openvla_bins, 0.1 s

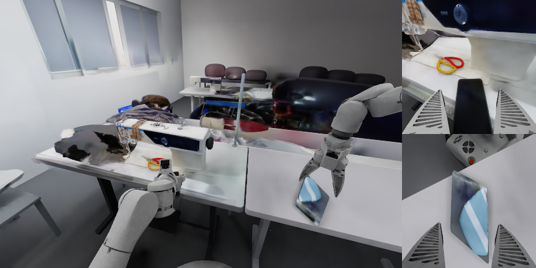R 489 218 680, 0 88 47, -73 -32 60, 119. L -145 207 767, -11 12 99, 99 -6 12, 119. Base. Camera 581, 0 -89 -46

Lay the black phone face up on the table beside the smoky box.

128 128 128 128 128 128 255 130 131 129 128 128 127 242 128 128 128
